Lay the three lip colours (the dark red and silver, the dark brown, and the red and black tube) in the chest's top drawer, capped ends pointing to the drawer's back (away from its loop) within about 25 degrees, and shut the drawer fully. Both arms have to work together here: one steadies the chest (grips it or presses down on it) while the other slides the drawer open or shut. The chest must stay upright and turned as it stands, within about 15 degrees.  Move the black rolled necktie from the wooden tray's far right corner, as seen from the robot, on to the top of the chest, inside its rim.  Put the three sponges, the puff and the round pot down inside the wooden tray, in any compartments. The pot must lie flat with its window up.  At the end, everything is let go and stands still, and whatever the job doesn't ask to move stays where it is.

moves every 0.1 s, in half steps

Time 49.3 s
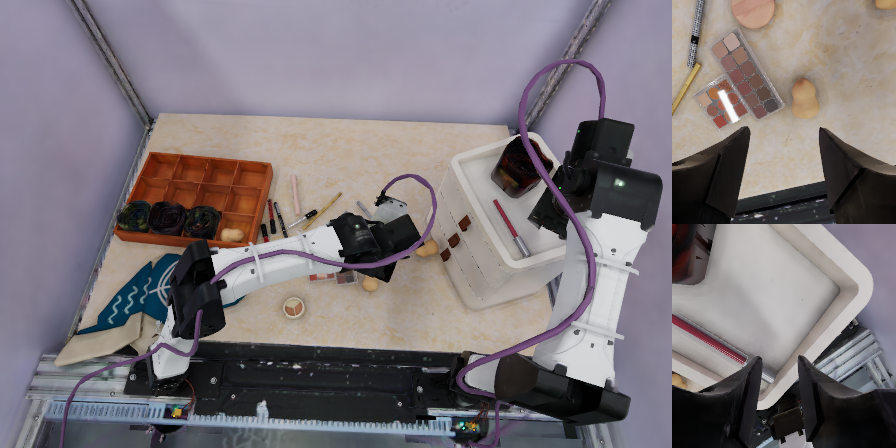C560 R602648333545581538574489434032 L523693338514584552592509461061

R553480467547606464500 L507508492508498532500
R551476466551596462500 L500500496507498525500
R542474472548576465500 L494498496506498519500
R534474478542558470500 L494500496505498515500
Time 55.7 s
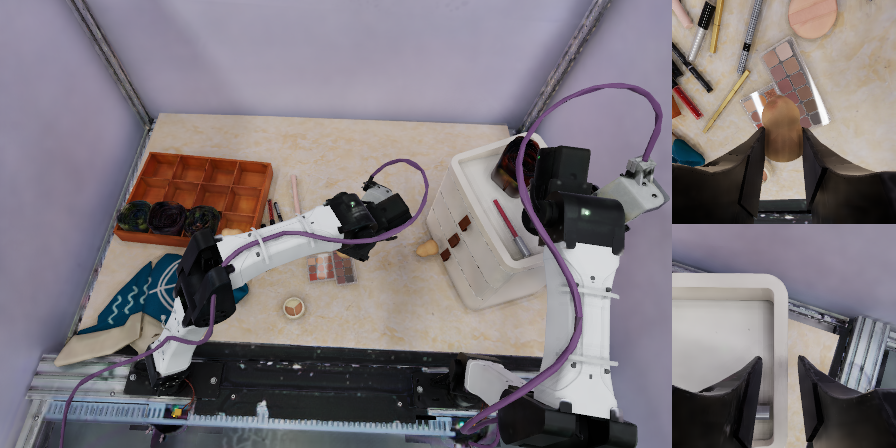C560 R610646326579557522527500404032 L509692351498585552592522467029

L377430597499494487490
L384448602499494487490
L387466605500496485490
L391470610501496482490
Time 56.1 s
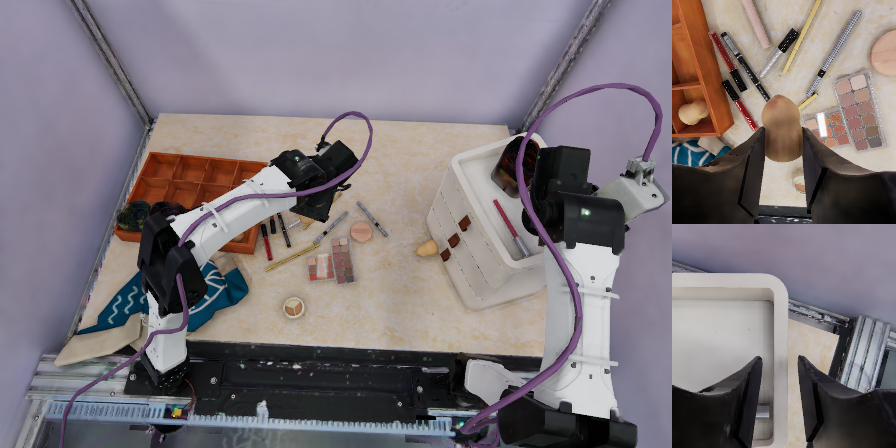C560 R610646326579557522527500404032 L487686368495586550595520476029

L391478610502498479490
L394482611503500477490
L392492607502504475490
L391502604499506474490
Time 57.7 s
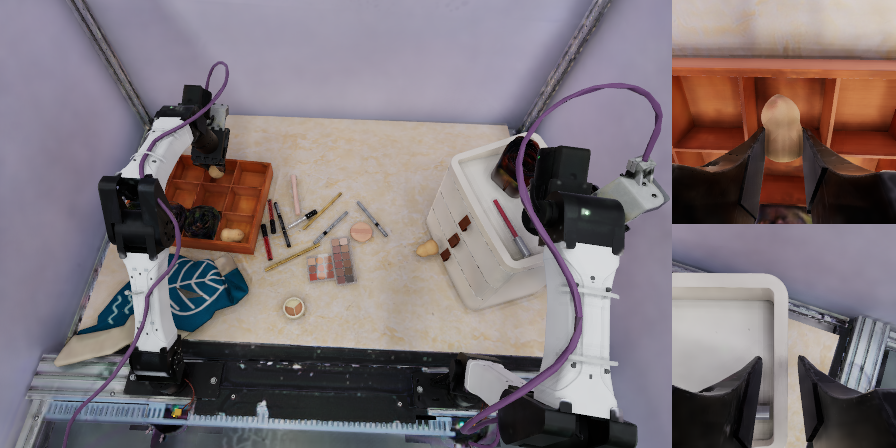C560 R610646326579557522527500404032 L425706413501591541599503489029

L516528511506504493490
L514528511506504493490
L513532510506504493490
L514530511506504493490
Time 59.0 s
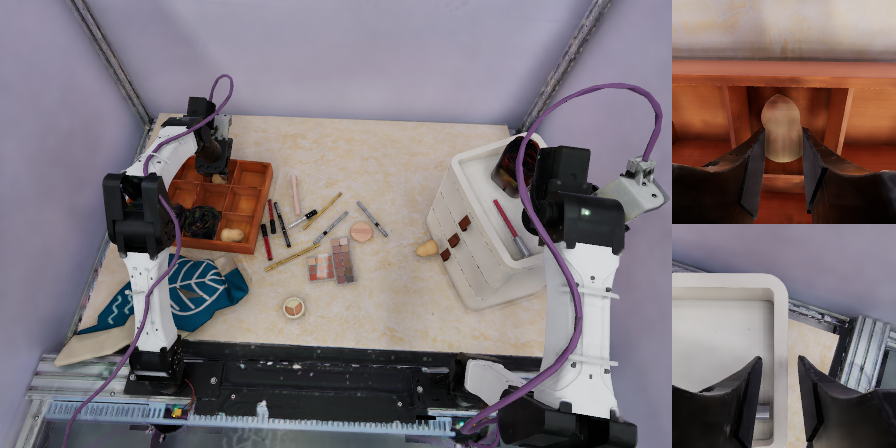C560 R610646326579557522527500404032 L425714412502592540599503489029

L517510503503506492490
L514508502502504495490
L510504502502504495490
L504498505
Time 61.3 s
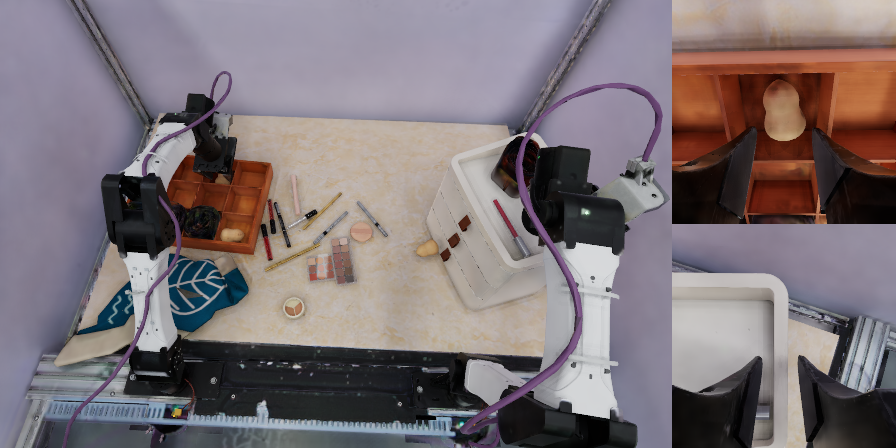C560 R610646326579557522527500404032 L427711410505593536599500487049

L516348462493522499500
L538360433496530500500
L559378408496536502500
L585424372493542503500
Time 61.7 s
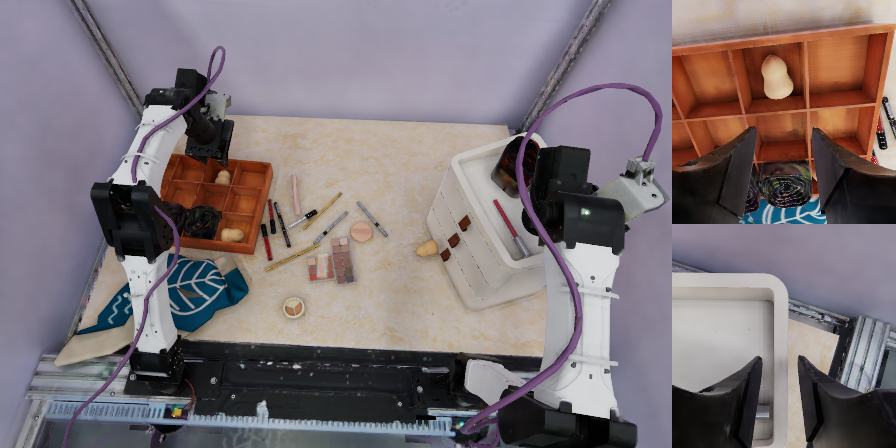C560 R610646326579557522527500404032 L431691405508593537597501476049

L602444356495548502500
L603476344495548504500
L600494350497546503500
L597514358497542503500
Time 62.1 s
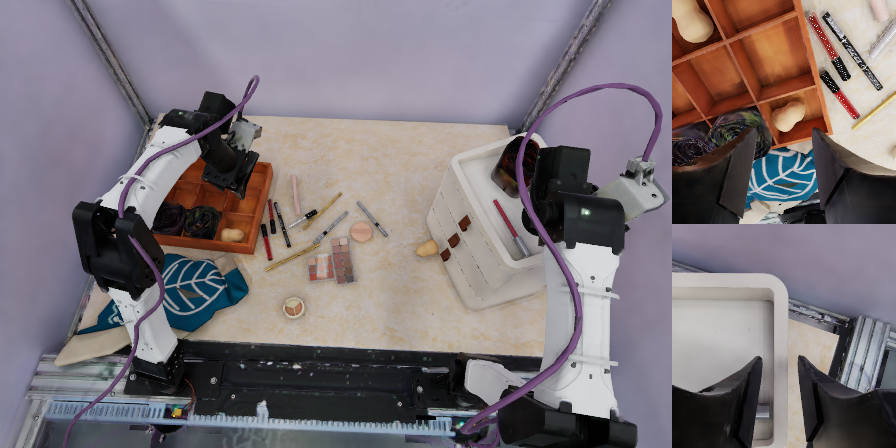C560 R610646326579557522527500404032 L447688379513595527589500454049

L597524365497538503500
L595530365498538505500
L593532364498536505500
L592530363500534504500
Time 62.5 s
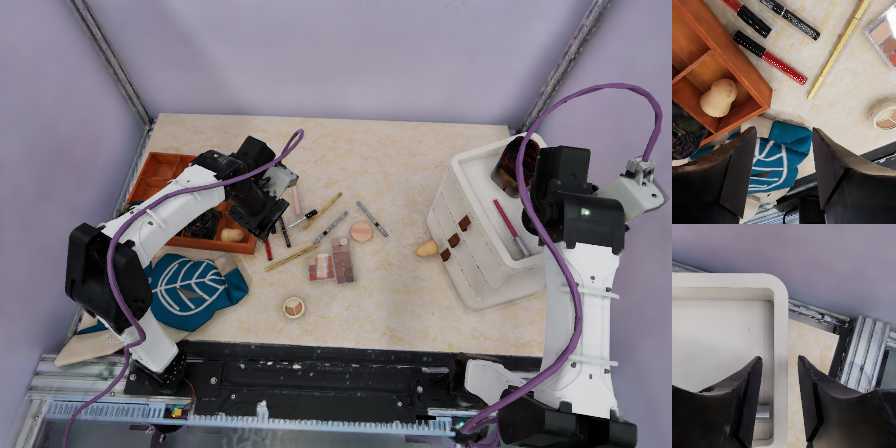C560 R610646326579557522527500404032 L460694357516597519578500437049

L591528361500532504500
L583522367498530505500
L574516372496526506500
L555508399496520506500
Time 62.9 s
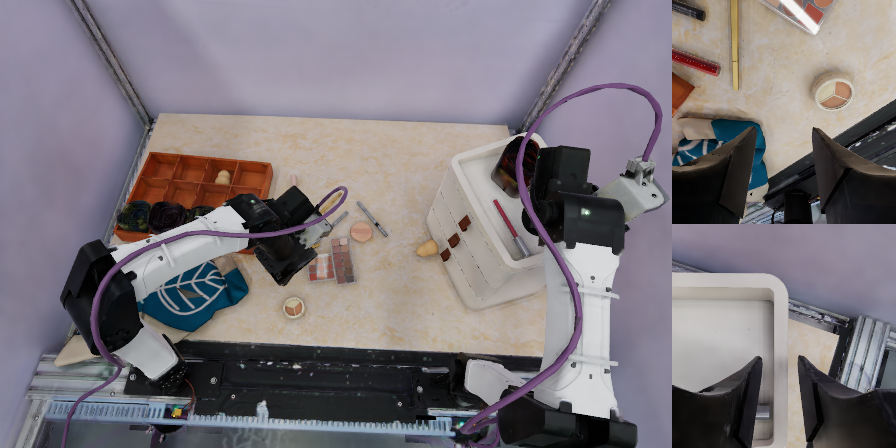C560 R610646326579557522527500404032 L476700332515598511561500420049

L538502419496514506500
L524496446497508503500
L513496461497506503500
L506496473499504503500
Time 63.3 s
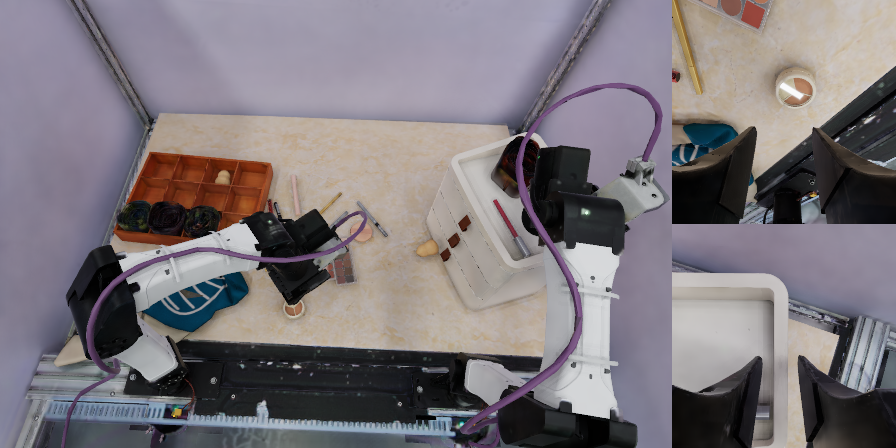C560 R610646326579557522527500404032 L481700323516598509555499416049

L504496479499506503500
L500496485
L497496488
L494496492
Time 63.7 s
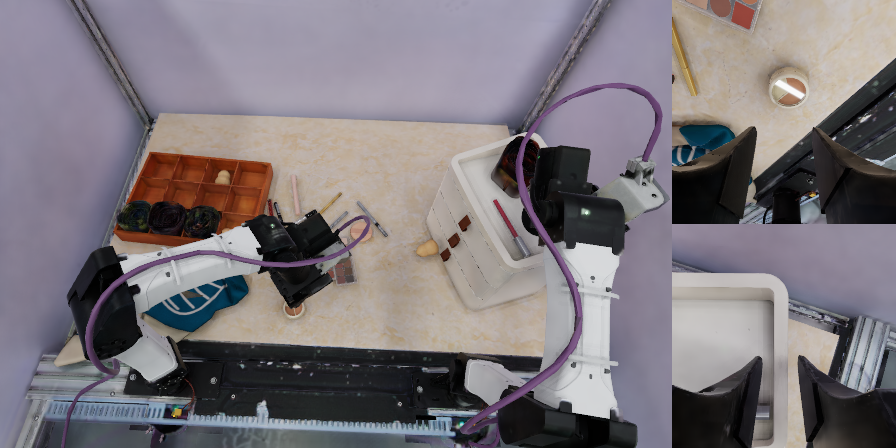C560 R610646326579557522527500404032 L482700322516598509553499415049

L495496494
L495496494
L495496494
L495496494
L493496494
L494496496
L495496498
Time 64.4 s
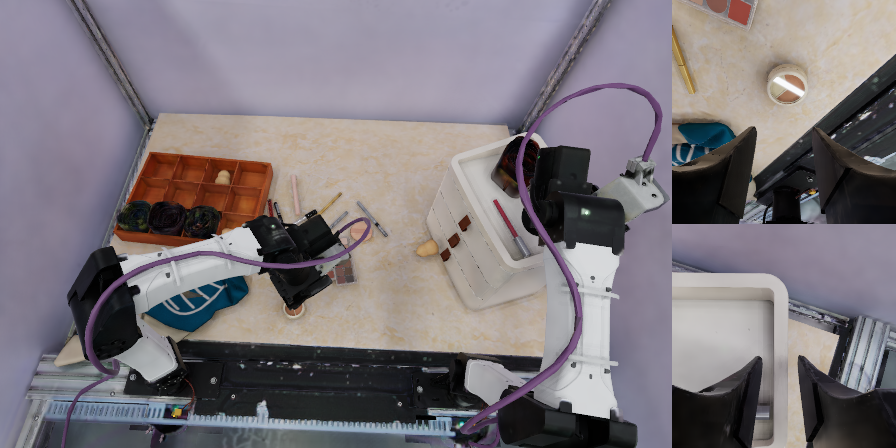C560 R610646326579557522527500404032 L482700321515599508553499415049

L498496501
L500496500
hold
L503498501
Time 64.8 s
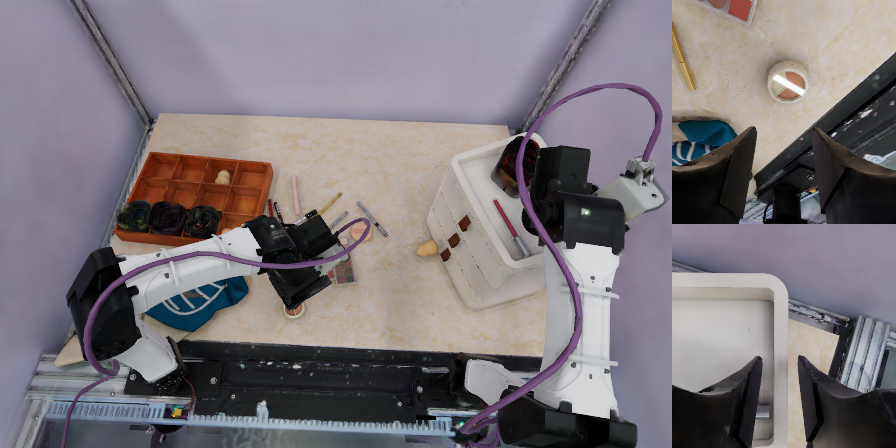C560 R610646326579557522527500404032 L481700321514599508553499415049

L503498503
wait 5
L514514507505500496520
L525530513507502490520
L527560512507502490514
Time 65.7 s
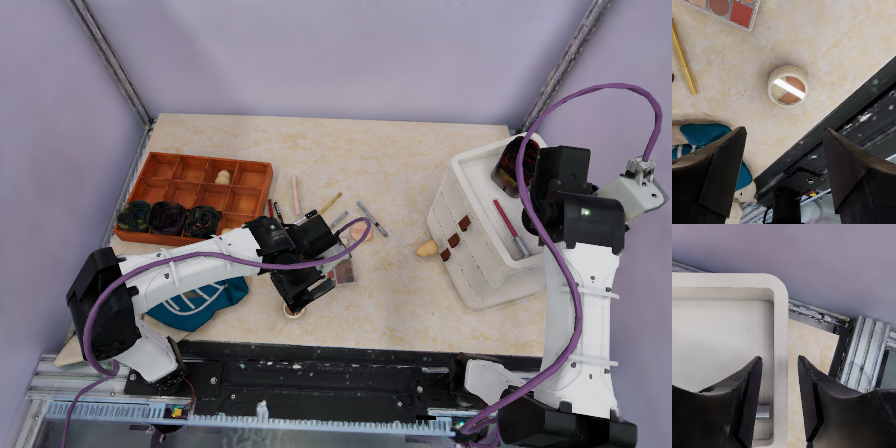C560 R610646326579557522527500404032 L482701322517598510553500415068

L524590505504504494500
L513600501
L512600501500502500500
L510584502
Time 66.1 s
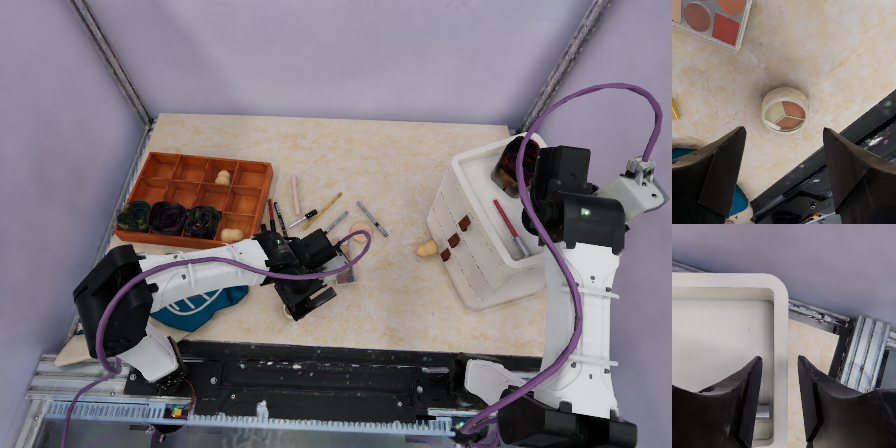C560 R610646326579557522527500404032 L483712321517598510552500415068

L508570503500500500500
L502554499499500503500
L493546494496500506500
L490538493496500506500
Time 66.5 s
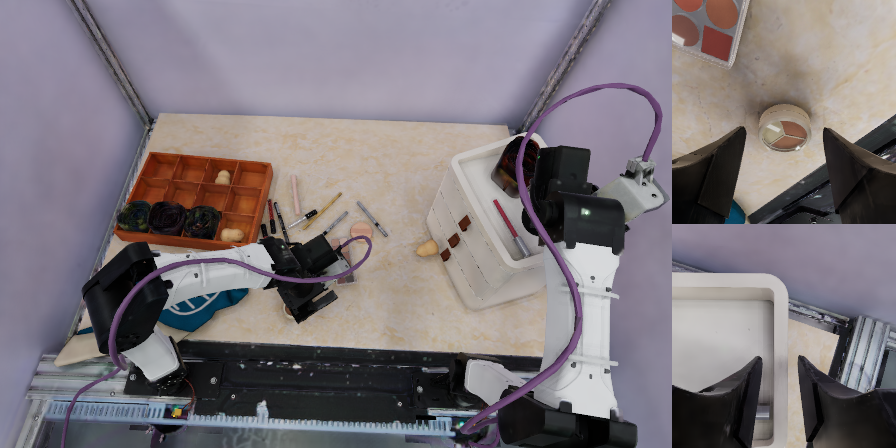C560 R610646326579557522527500404032 L483717321517598510552500415068

L490532491496500506500
L490528493496500506500
L493526494496502506500
L493526494496502506500
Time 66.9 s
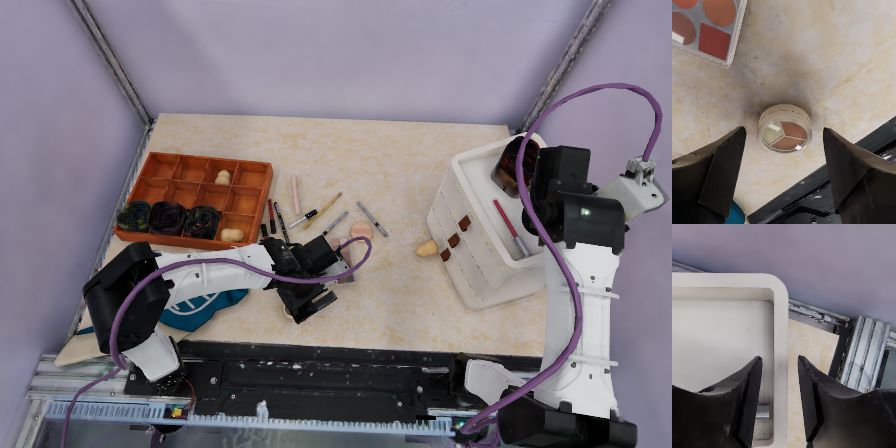C560 R610646326579557522527500404032 L483718321517598510552500415068

L493526494496502506500
L493524494
L494516496
L499506498
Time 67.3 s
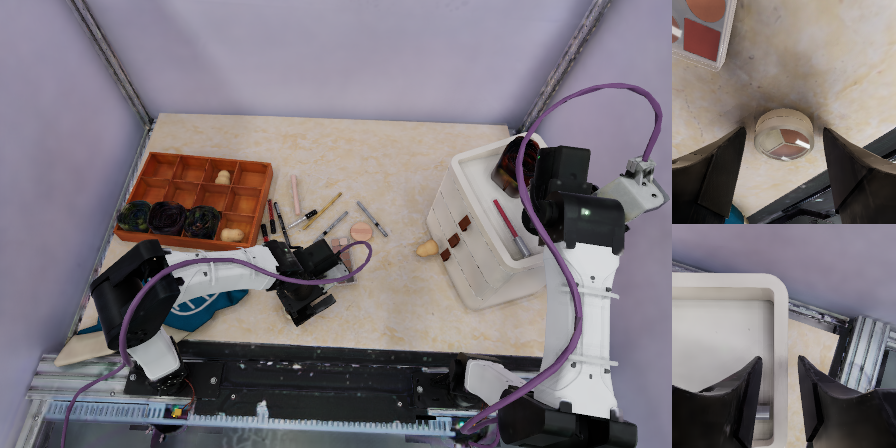C560 R610646326579557522527500404032 L482721320514599508552500415068

hold
hold
hold
hold
hold
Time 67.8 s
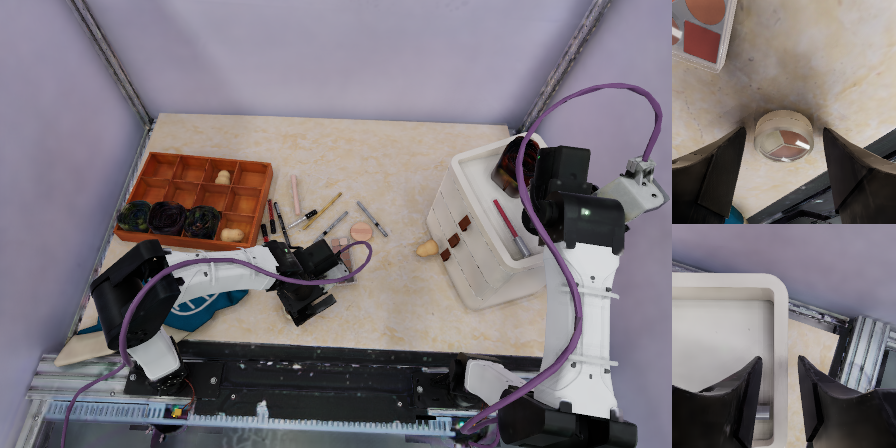C560 R610646326579557522527500404032 L482721320514599508552500415068

L500498500500500500460
L500498500500500500460
L500498500500500500460
L500498500500500500460
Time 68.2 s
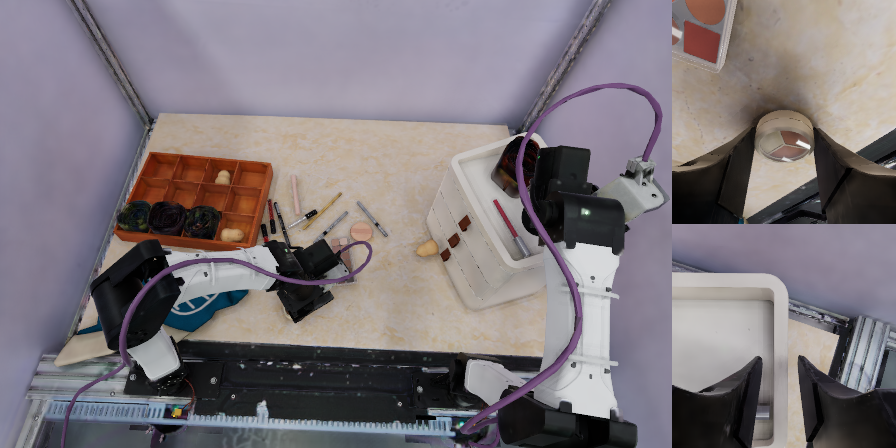C560 R610646326579557522527500404032 L482721320514599508552500415050

L500498500500500500460
L500496500500500500460
L489482496497500503490
L480468489496502506490
L479442487494506507490
